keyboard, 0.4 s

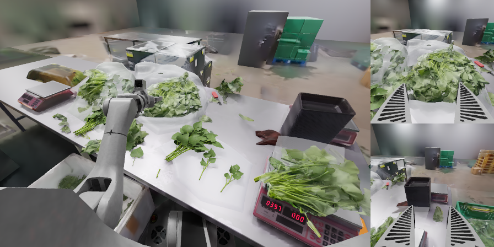R 665 261 214, 28 40 87, 95 -1 -30, 81. L -198 419 751, 0 42 91, 100 0 0, 119. Base. Camera 659, 0 63 78, 100 0 0

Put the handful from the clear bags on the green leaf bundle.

R> d19 r18 s16 i3 e2
